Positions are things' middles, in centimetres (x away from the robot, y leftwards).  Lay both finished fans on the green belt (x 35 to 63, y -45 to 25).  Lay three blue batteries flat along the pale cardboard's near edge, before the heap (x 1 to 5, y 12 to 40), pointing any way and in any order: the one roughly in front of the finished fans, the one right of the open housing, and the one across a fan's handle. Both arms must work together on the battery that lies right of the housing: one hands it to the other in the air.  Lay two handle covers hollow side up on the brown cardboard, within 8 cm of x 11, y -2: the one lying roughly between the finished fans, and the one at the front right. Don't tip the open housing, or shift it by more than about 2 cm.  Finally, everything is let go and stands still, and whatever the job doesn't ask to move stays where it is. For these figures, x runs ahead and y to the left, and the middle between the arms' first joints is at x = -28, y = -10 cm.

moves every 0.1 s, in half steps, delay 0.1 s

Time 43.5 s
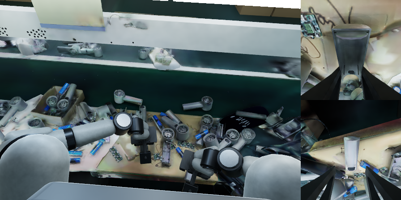C547 R546675326510597524407500537052e607581269 L499686360499596526400502490032e425608304

R498502496
hold
hold
hold
hold
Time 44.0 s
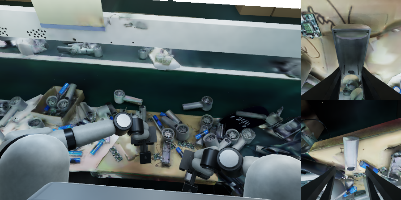C547 R546675326509597524407499537052e606581270 L499686360499596527400502490032e425608304

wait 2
R500518503 L500500500499500502515
R502534504 L500500500500500500515
R500528503 L503498500500502500514
R497526497
R497526500
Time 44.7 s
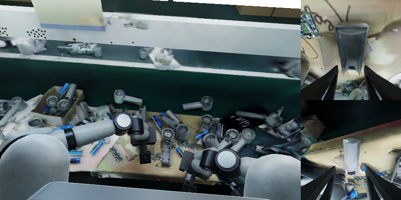C547 R547679328509597524407500538052e606583271 L498686360498596526401501490045e425608304

R500528500e493508515
R498524499e493504515
R499514502
R498506512
R500510506
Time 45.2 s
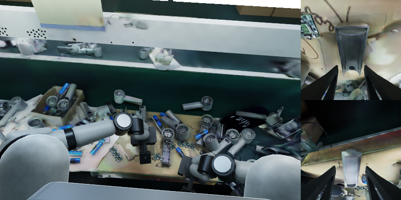C547 R546686326509597523407500538052e605586273 L498686360498596526400501490045e425608304

R500512503
R502510504
R500510503
R499508502
R499504502
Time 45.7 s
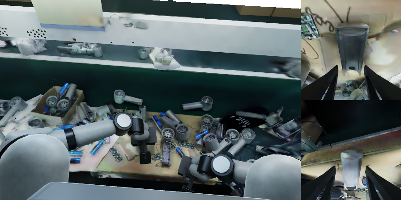C547 R546688327509597524407500538052e604587274 L498686360498596526400501490045e425608304

hold
hold
hold
R500500503500500500460 L500500500500500500512
R500500503500500500460 L500500500500500500512
R502500501500500500460 L500500500500500500508
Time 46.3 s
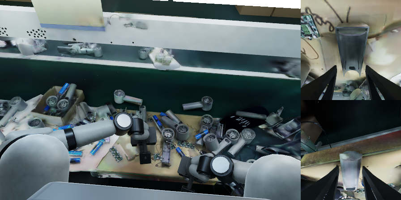C547 R546688327509597524407499538036e604588274 L498686360498596526400501490053e425608304

R500500497498500499470
R501500498500500500470
R500500500500500500470
R497480500499500502490 L500480500500500497500
R496460502499500504490 L500458500500498494500
R485444508500500518490 L500446497497498482500
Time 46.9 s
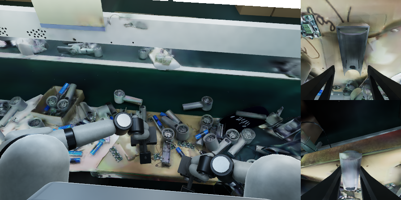C547 R546687327508597523408499538031e604587274 L499684360499597526400502491057e424607304

R478438520502500528490 L495448496495494472500
R475450521502500535490 L491462498493494465500
R469462515500498537490 L495472493491494464500
R470472514500498537490 L495482490491494464500
R471474515502500538490 L498488487491496461500
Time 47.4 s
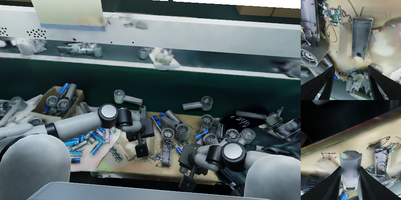C547 R538675331481595524411473538031e606580271 L500673359524595522405527487057e416601300

R477480515500502537490 L496488489491496461500
R476482513499500536490e499494504 L496486489491494464500
R474482509497500537490e498500506 L498486490491494464500
R471478512499500538490 L501484490491494461500
R469474518502500538490 L498486490491494461500
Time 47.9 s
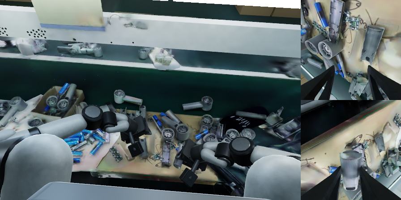C547 R532670334452584524425446538031e607580271 L501668357554583517419556483057e411600295

R471480515500500537490 L495488490491494464500
R468484507498498540490 L494490492491494464500
R466478513499498541490 L496486492490494463500
R468480513499500538490 L498486493490494463500
R467478511499500538490 L497486495493494462500
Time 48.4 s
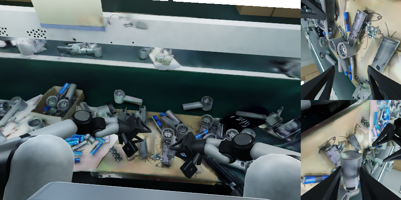C547 R525664339427563525447424537031e606585273 L502664354578562514442578476057e408602291

R467478511501500540490 L497486495493494462500
R466478513501500540490 L496484492491494461500
R464478512498498540490 L500484494491494461500
R466476513498498540490 L502482494491494461500
R466474516499500541490 L515482494491494461500
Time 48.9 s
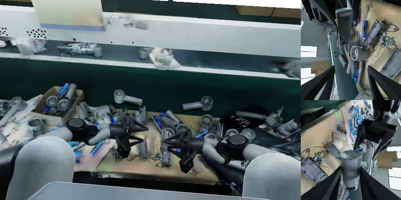C547 R518658343410536525474411537031e604595276 L501659353593535514471591469057e409608288

R464476514499500541490e480574502 L524482497491494461500
R472482508500498528490e485566493 L536490501494496474500
R482494500499500517490 L537496505496496483500e525548492
R488500492497498510490 L532496509498498490500e522542492
R493496499499498507490 L526502503497498495500
